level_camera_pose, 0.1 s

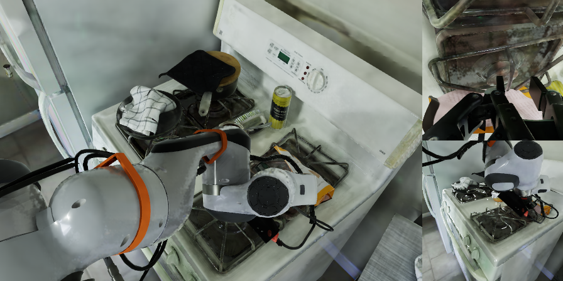R 182 768 499, 26 77 58, -66 -30 69, 32. Camera 863, 0 77 64, 100 0 0
R546692375526577558434470569032

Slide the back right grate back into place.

R546695377527577558435471570032
